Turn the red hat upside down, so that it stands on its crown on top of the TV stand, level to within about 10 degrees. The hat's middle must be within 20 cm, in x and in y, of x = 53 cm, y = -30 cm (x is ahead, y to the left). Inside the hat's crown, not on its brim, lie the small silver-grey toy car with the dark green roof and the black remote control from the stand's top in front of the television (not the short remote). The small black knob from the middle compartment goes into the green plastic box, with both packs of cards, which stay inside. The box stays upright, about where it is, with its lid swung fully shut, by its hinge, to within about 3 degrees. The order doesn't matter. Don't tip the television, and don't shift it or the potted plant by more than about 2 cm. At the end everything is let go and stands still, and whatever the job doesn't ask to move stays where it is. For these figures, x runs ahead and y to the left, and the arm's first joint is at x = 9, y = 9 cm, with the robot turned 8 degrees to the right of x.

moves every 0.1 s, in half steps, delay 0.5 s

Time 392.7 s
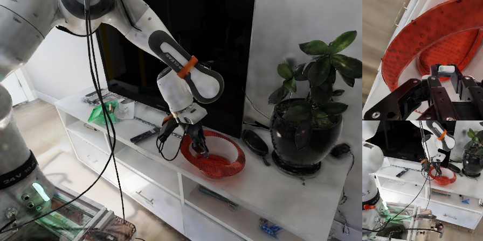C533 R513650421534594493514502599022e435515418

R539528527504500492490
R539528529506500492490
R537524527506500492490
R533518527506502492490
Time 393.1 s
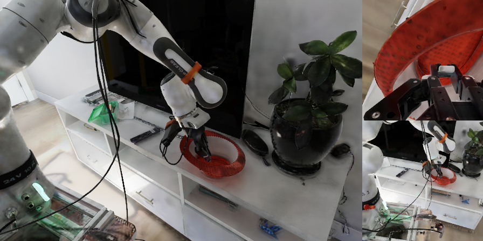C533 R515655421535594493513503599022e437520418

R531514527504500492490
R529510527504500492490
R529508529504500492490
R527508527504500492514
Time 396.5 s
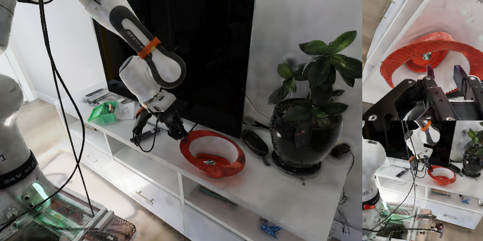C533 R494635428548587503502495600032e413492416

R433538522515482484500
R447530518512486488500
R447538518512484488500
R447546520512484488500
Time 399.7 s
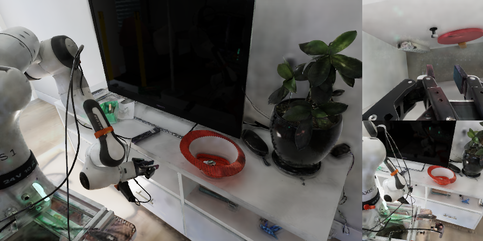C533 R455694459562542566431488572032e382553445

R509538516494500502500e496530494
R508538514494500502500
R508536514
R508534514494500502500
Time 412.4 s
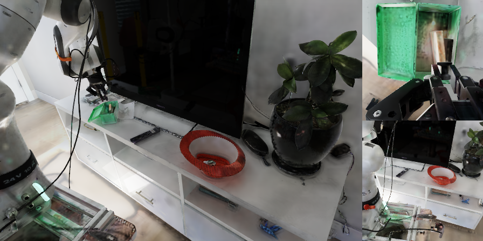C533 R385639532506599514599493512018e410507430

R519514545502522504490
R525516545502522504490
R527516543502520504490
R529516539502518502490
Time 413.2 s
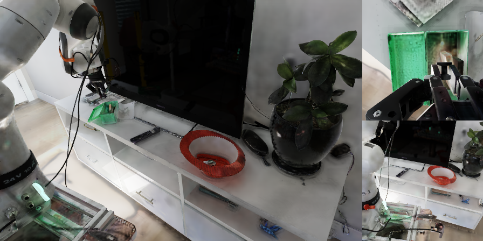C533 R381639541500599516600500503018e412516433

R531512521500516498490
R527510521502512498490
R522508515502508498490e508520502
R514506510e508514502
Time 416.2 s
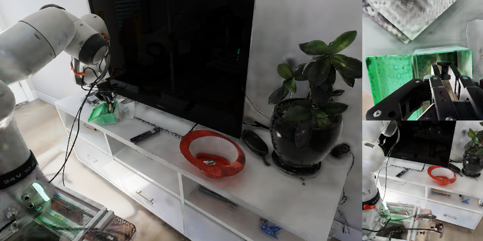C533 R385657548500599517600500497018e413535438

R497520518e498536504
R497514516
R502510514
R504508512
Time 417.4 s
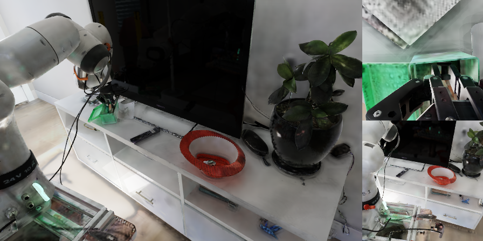C533 R385662550500598517600501497021e413542439

hold
hold
hold
hold
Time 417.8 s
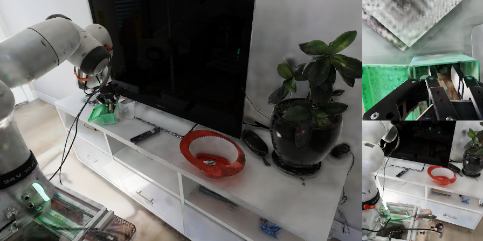C533 R385662551500598517600500498025e413543439

hold
R498498498
R496500496
R498500496
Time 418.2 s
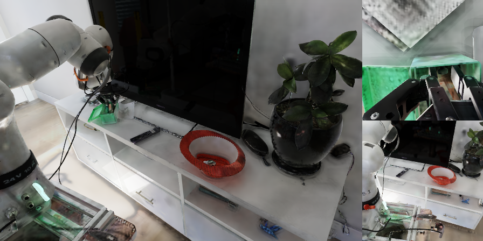C533 R385663551501598517600500498025e413543439

R498500496
hold
R498478492
R500456486
R503430480
R507408476
R503398466502504496500
R495396456506508492500
R476422439516516487500
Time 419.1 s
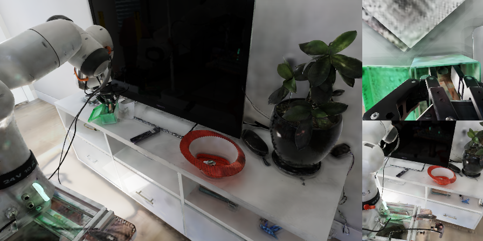C533 R385662551500598518600501498025e414543438

R460448429529522481500
R447470420537526479475
R445480416541528479475
R449476420541528481477
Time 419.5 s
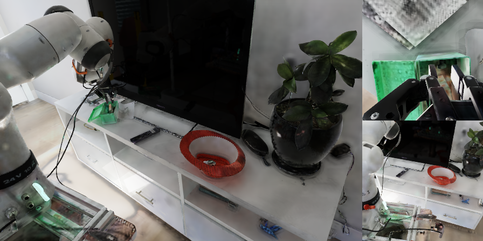C533 R384651550499598519600502498025e417536436

R466468443530522487487
R466460447532522487500
R466462449537524485500
R462468443543528481500
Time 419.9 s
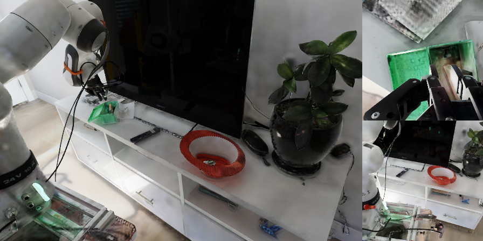C533 R377645544510594532599494488018e415522434

R456480439545530479500
R456488439547530480500
R464504443547528482500
R470516447547528482500
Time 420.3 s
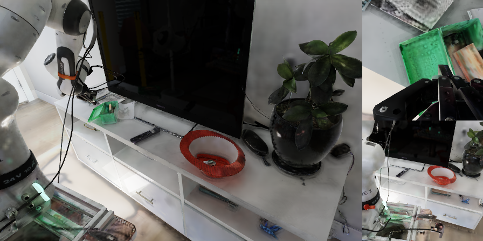C533 R369645535521586546597489477000e404513435

R480538451547528482500
R481560455547528484500
R483578459545526483500
R483590463545526483500e385630530
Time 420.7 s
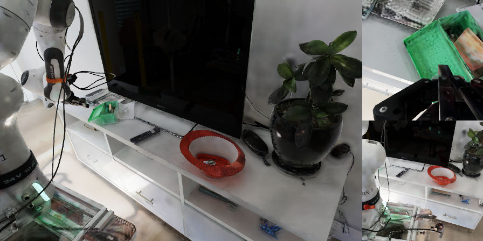C533 R361645527538572559590485460000e393509436

R489570484532518489500e411602519
R492568494530518489500
R500562502526518491500
R506560502524520491500
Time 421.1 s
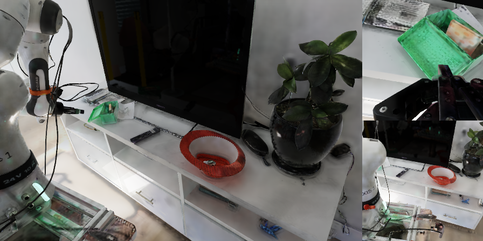C533 R357649518554552567582486444000e380515439

R506550502518516493500
R510546506514514494500
R512538510510512496500
R516532513508510498500
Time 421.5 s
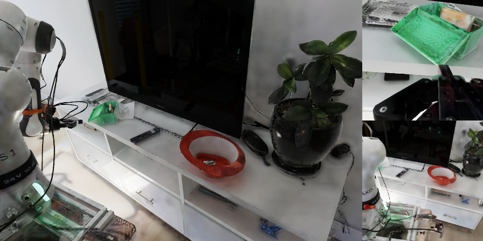C533 R354659513562535570576491436000e367530443

R516528513506508498500
R514524510506508498500
R510522508506506498500
R508522508506506498500
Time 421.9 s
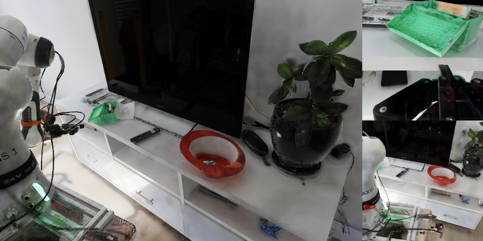C533 R355666513567527569573494432000e362541443

R508524506506506498500
R506518506506504498500
R504514504506504498500
R502508504
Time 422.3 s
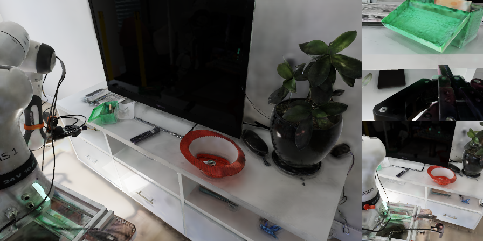C533 R357669514569525568571495430000e362546443

R500504502
R502504502
R502504502
R502504500
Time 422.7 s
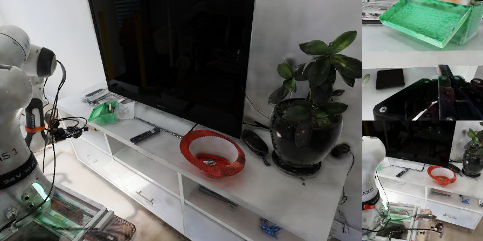C533 R358672515570524567570495428000e361549443

R502504498
hold
hold
hold
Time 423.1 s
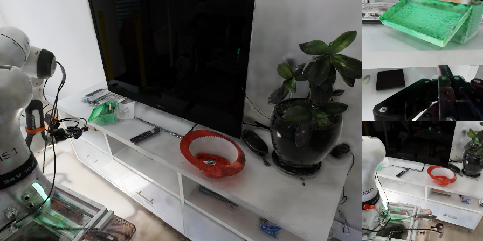C533 R358672515571523567570496428000e360551442

hold
hold
hold
R517500517
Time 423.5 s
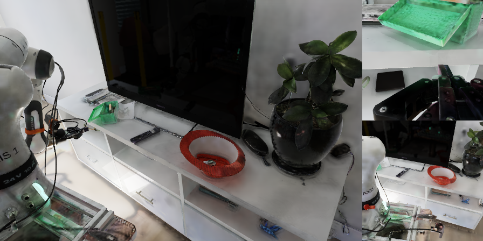C533 R358672515571521567569497428000e359551442

R535498533
R541500539
R539502539
R523490529496498504500
R507476520496496502500
R488464514494494502500
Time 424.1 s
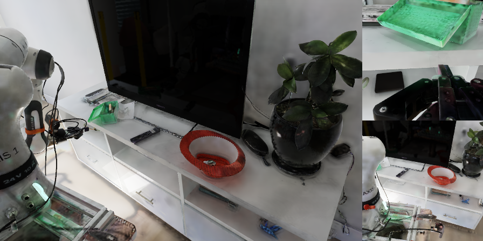C533 R359672516572521567569497427000e359551442

R476456509494492502500
R470450503492492502500
R470444497492494500500
R476442501492494500500e498434500
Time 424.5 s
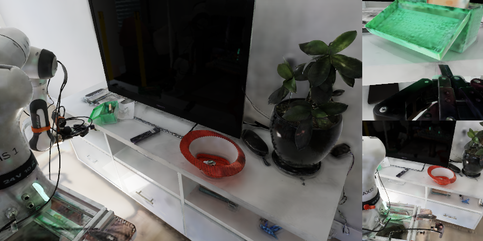C533 R365672520574520565566498425000e361551442

R484440505492496500500
R489448522492496498500
R493458538492494498500
R497454538490496500500
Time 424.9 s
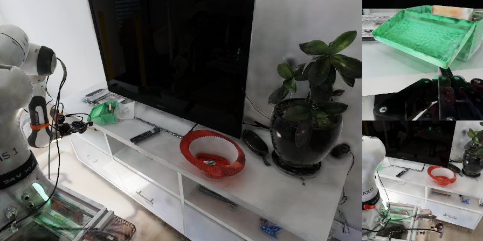C533 R363667522573520565567499426000e361548443

R499446534490496502500
R507434524486502508500
R516424513480506513500
R530420503473510521500
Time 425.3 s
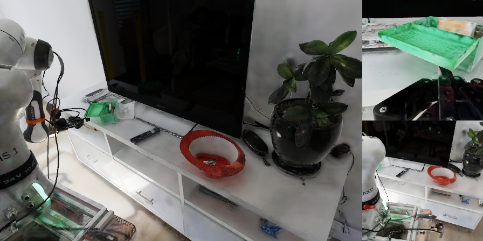C533 R360660524573520566567500426000e360543443

R542418497471512525500
R558424494469512529500
R568432490469510529500
R576448486471510529500
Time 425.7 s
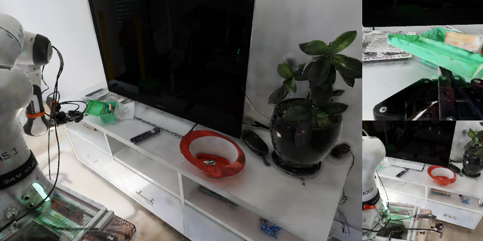C533 R360654529573522564566500425000e362538443

R581462485473508529500
R581478485473506531500
R579490485475502531500e581438473
R572502486477498529500e573452474
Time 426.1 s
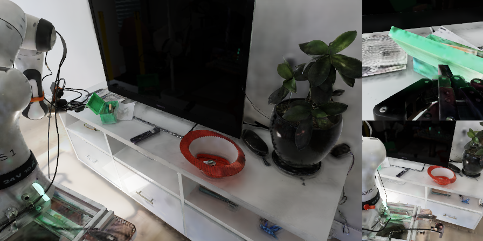C533 R365644531575539554559500419000e371526442

R562508486479494523500
R542506485483492515500
R531510485488492508500
R521512485492492504500
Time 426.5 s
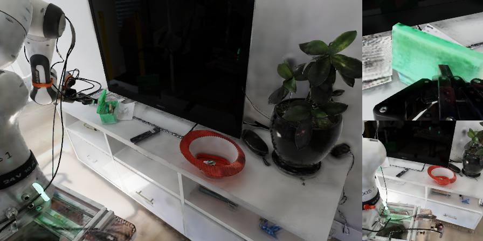C533 R378641532571556543552500414000e383516440

R514512486494492502500
R510510490494492502500
R510512492496492502500
R510514494496492500500
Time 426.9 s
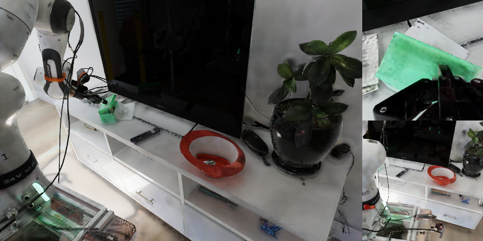C533 R388643532564567537550500414000e392513438

R510516496496492500500
R510518498496492500500
R510520500498492502500
R506514504498492502500
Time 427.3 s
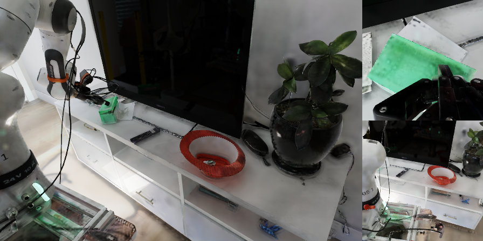C533 R390645531563569536550499414000e393514438

R504508508500490502500
R504506508500492500500
R504506508500492500500
R502506508500492500500
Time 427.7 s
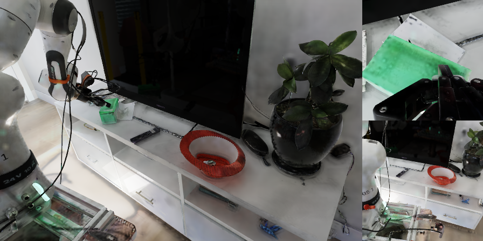C533 R391647530564569535550498413000e394514438

R502506508500492500500
R502506506498492502500
R502506502
R500506500
R500506498
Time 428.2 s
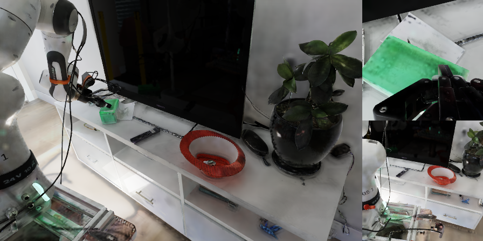C533 R392648530563569535550498414000e394515438

R498506496
R498506496
R498506496
R498506496
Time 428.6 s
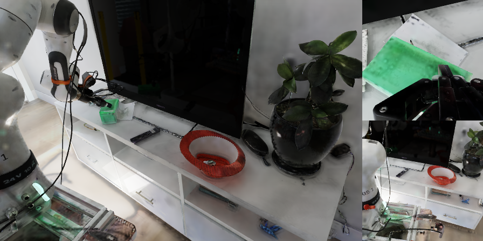C533 R392648531562569537552498415000e395515438

R498506496
R498506496
R501466480496500506500
R503426464492498512500
R528424443485498520540
R552428428481498525540
R569442418479498525540
R577458410479498527540
